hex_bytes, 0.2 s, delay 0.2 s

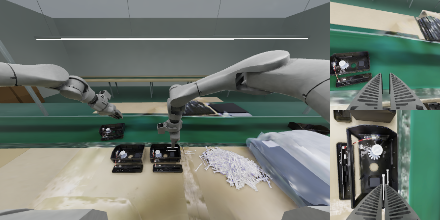R 50 524 466, 0 99 13, 0 -13 99, 3. L -333 368 596, 15 81 57, 98 -17 -3, 19. Base. Camera 595, 0 46 89, 100 0 0

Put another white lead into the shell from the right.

8077EF897809801802FFF800800800800800800D48800800800
